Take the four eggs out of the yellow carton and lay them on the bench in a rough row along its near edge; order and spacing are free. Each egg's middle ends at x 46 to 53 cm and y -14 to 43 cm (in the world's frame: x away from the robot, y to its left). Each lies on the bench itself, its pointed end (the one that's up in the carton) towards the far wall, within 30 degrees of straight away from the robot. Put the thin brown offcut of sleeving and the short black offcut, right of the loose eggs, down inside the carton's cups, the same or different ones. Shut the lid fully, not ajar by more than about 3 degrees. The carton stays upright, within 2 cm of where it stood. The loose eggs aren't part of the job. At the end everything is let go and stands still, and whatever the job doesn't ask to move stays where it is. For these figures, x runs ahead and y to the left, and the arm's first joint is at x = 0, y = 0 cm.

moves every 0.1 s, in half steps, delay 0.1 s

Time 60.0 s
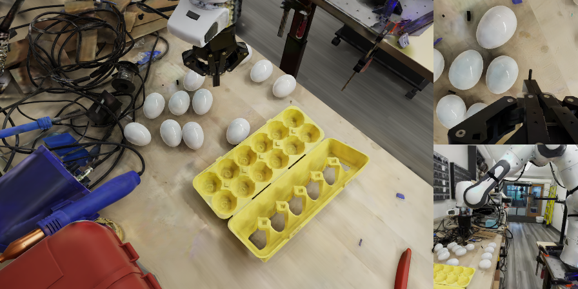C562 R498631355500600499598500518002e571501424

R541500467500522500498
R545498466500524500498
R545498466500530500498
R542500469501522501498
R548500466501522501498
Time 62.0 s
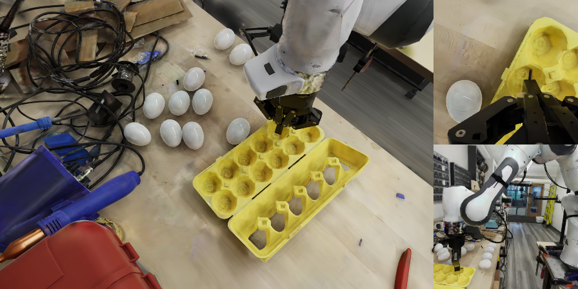C562 R531640331500600500590500457001e583504411

R497516497
R497512497
R499510499
R497508497
R499506496500502500514
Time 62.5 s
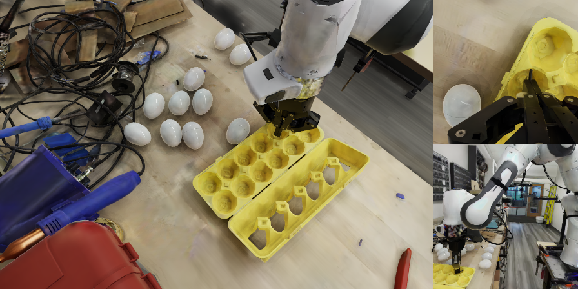C562 R531643331500600500590500457001e582506410

R499504496500502500507
R499502499500500500505
hold
hold
hold
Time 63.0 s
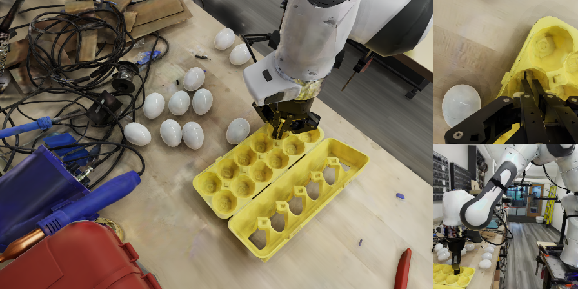C562 R531644331500600500590500457008e582505410

R499478499500504500500
R499456499500506500500
R482434516500516500518
R463430531500526500518
R446462543501526501515
R445490541501524499506
